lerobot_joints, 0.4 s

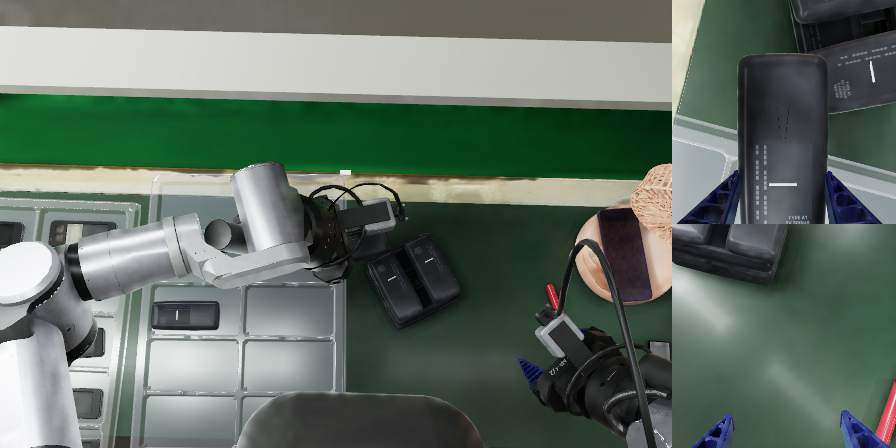R joints 37 -59 -12 -136 -67 53 -118, 216 -294 128, 39 37 -84, 69 -73 0, 57. L joints -63 37 -65 -96 -118 -66 -88, 360 -18 99, 10 -36 -93, -96 -27 0, 47. Camera 154 -9 1125, 23 1 -97, 2 -100 0
{"right_j1.pos": 37.0, "right_j2.pos": -59.4, "right_j3.pos": -12.2, "right_j4.pos": -136.5, "right_j5.pos": -67.4, "right_j6.pos": 52.7, "right_j7.pos": -118.2, "right_grip.pos": 55, "left_j1.pos": -62.9, "left_j2.pos": 36.5, "left_j3.pos": -65.2, "left_j4.pos": -96.5, "left_j5.pos": -118.2, "left_j6.pos": -65.9, "left_j7.pos": -88.0, "left_grip.pos": 45}

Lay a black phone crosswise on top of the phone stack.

{"right_j1.pos": 44.4, "right_j2.pos": -61.3, "right_j3.pos": -19.4, "right_j4.pos": -132.1, "right_j5.pos": -78.7, "right_j6.pos": 50.3, "right_j7.pos": -130.8, "right_grip.pos": 55, "left_j1.pos": -63.0, "left_j2.pos": 30.3, "left_j3.pos": -67.2, "left_j4.pos": -100.4, "left_j5.pos": -125.8, "left_j6.pos": -69.7, "left_j7.pos": -102.3, "left_grip.pos": 35}
